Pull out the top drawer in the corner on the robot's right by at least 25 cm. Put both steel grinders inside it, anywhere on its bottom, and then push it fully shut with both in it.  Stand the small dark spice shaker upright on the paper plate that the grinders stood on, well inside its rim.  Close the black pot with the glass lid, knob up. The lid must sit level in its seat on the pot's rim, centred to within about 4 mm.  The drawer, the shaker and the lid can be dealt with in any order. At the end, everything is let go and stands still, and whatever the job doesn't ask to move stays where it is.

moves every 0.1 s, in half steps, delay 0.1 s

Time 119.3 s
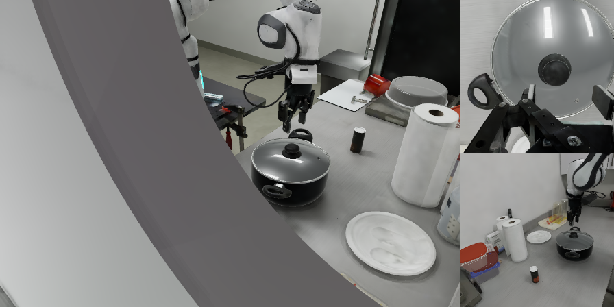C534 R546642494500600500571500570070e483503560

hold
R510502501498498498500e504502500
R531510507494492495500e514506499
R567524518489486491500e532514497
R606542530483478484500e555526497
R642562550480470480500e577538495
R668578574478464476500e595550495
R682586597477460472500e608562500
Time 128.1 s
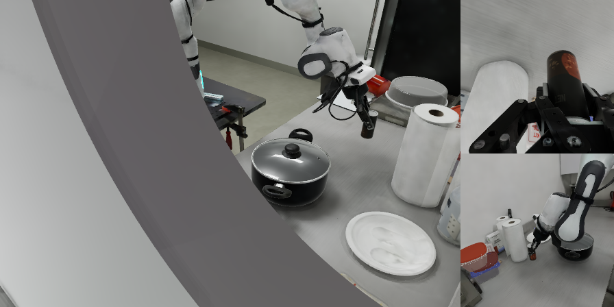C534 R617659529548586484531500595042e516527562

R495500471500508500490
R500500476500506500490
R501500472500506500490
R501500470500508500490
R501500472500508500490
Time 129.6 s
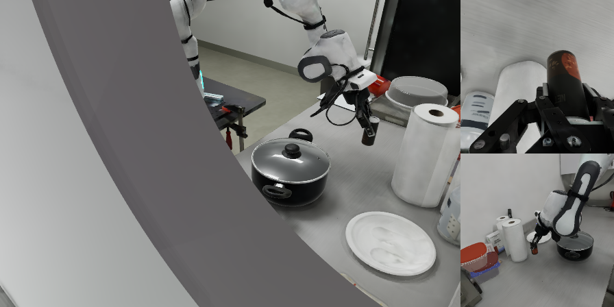C534 R615659518547587481536500593042e515528558

R504504498
R504502502
hold
hold
hold
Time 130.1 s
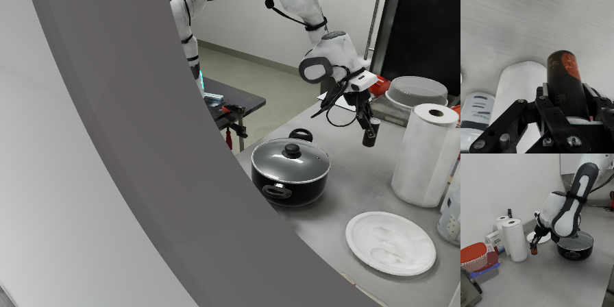C534 R616660518546587481537501593042e516529558

hold
hold
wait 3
R501500492e499502494
R511504469500504500490e503512484
R522510432502508500490e507530469
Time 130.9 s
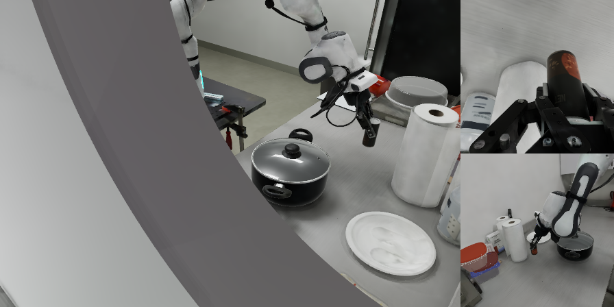C534 R616660517546586481538500592042e516529558

R533520387502514500490e513552449
R539530343502518498490e517574431
R540540307500522498490e516596415
R533548282500524498490e513614407
R522552269500526498490e507628402
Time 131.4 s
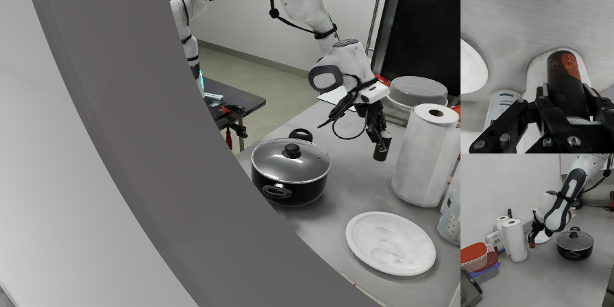C534 R619661494544587476549499587042e517537550

R506554262500526498490e499636401
R492552266498526498490e489640407
R477548277498526498490e482640414
R467544298498524500490e477632424
R464538328498522500490e474622437
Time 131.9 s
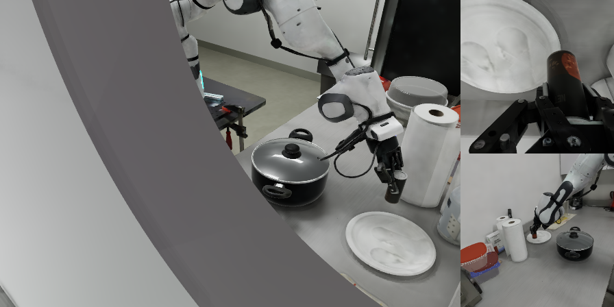C534 R615668452538587469564499577042e516555534

R469532362496518500490e476604452
R481524406496512498490e483580468
R495518445498506498490e490558481
R505512472
R507508487
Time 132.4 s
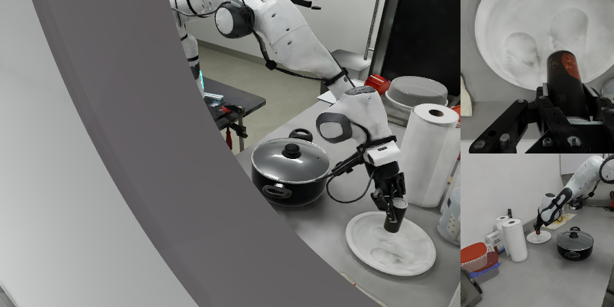C534 R608672432535587465571500570042e512568527

R505504490
R503504492
R501506494
R501506494
R499506494
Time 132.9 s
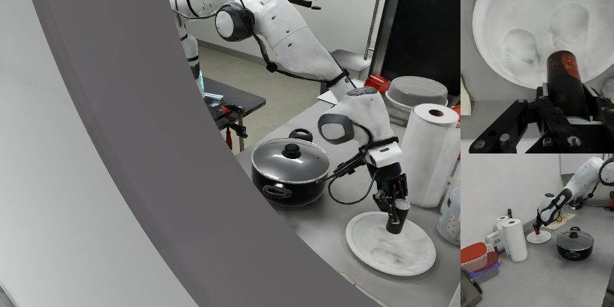C534 R609673431535587464571500570042e512570527

R497504494
R496500496
hold
hold
R502498504
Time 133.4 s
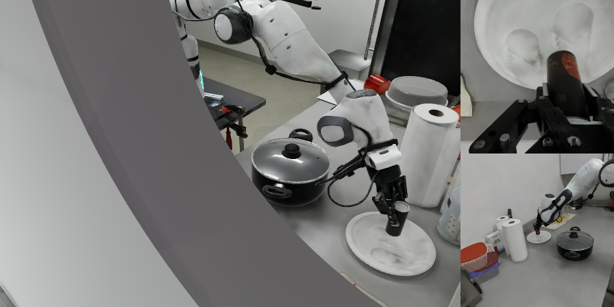C534 R609673430535587464571500570042e512571526

R502500504
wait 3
R494516497
R488534495
R487544493
R487550489
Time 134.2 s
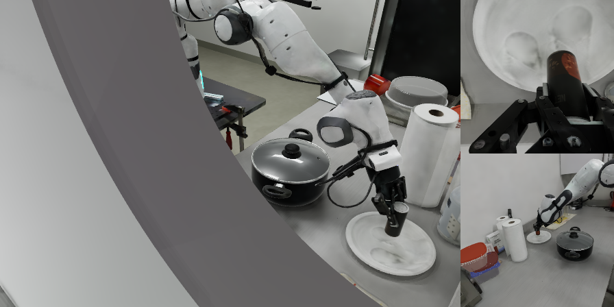C534 R609675431535587465571500570042e512572526

R493544487
R499536488
R503528490
R507524491496498498490
R507514491496498498490
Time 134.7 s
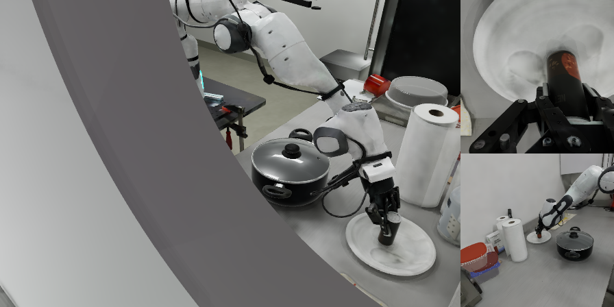C534 R606683430534588466572500570042e511578525

R507508491496498498490
R505502492
R503502494
R503502494496498498529
R503502494496498498529
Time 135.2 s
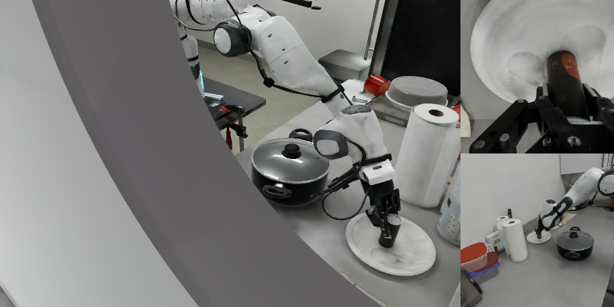C534 R607684430534587465572500570042e511580526

R502502496496498498529
R502502496496498498521
R502502496498498498513
hold
hold
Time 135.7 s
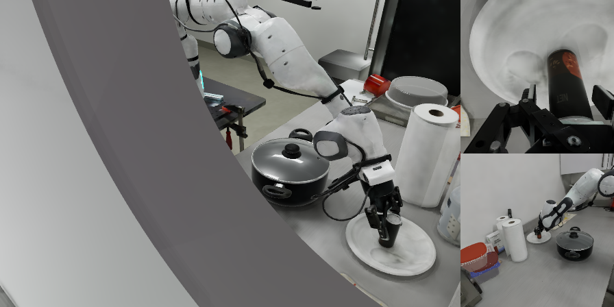C534 R607685429535587464572500570070e511581526

hold
hold
hold
hold
hold
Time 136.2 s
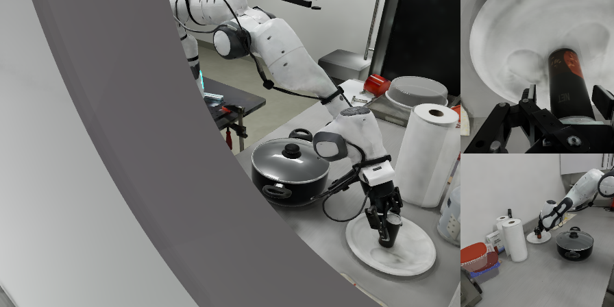C534 R607684429535587464571500570070e511582525

hold
R491480509
R482460516
R473436528500500502506
R462414537502500504506
R462394539503500506511
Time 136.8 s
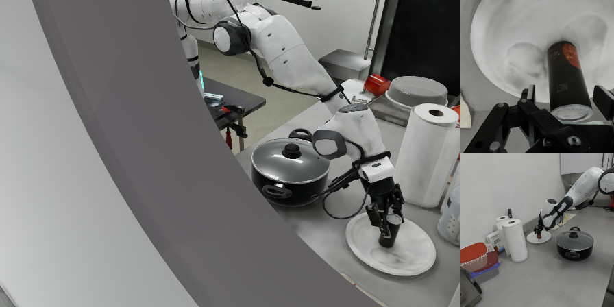C534 R608680429537585462571500570074e511577525

R460382536505500507507
R463388535505500507510
R465400533505500507505
R465438533507500509500
R465470531507500509500
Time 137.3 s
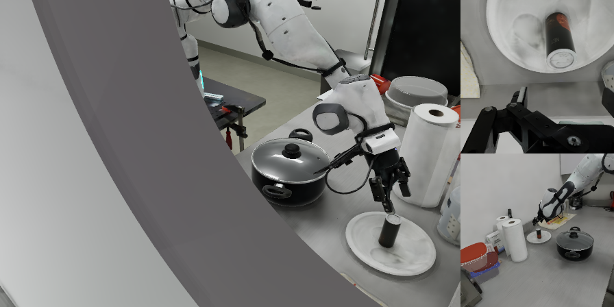C534 R607661430539584462571500571088e510560526

R467492529507500509500
R470502525507502509500
R474502524507502507500
R476498520505502507500
R478494516505502507500
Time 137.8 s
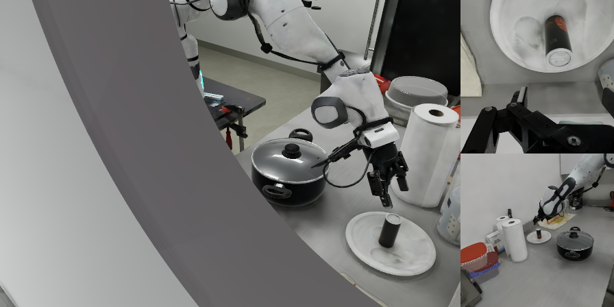C534 R605659432538585463571500571088e509555527

R481496514506502505500
R487500509
R491504505
R496506500
R498506496
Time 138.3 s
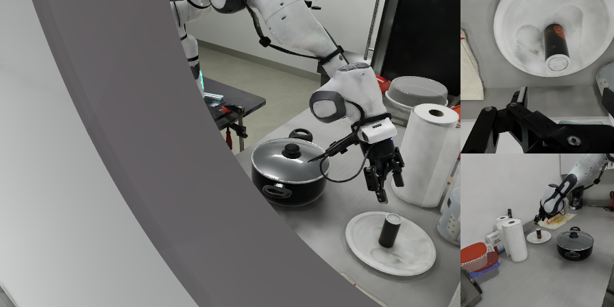C534 R603658434535587465571500571088e508551528

R503504494
R505502494
R506502497
R506502497
R506502497
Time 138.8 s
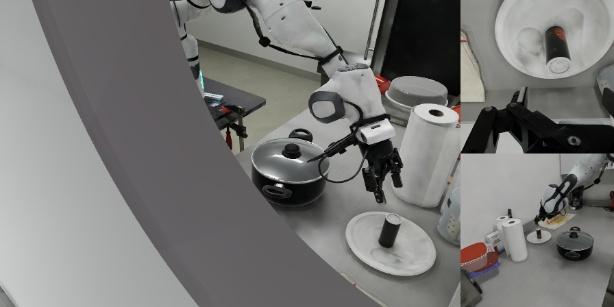C534 R602658434535587465571500570088e508551528

R506502497
R506502497
R506502497
R506502497
R506502497
R504502496
R504502498
hold
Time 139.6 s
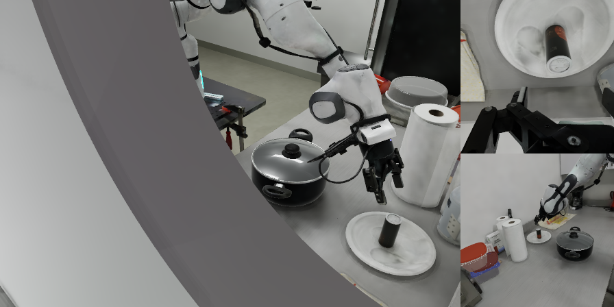C534 R602658434535587465571500570088e508551528

hold
hold
hold
hold
hold
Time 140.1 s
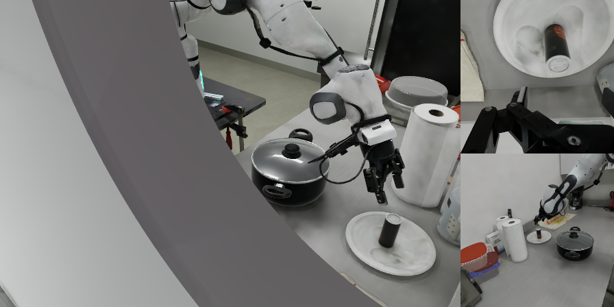C534 R603659434535587465571500570088e508552528

hold
hold
hold
hold
hold
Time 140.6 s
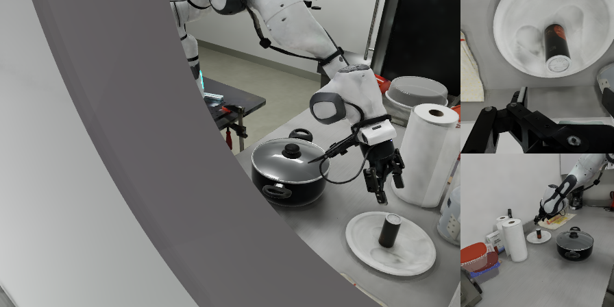C534 R603659434535587465571500570088e508552528

hold
hold
hold
hold
hold
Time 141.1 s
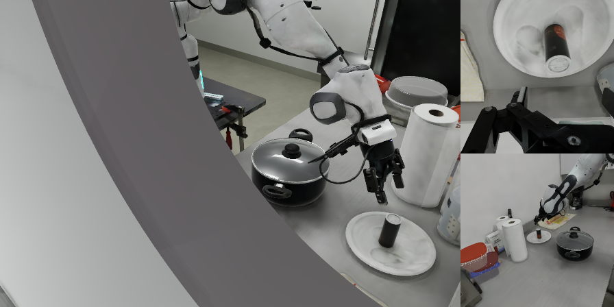C534 R603659434535587465571500570088e508552528

done
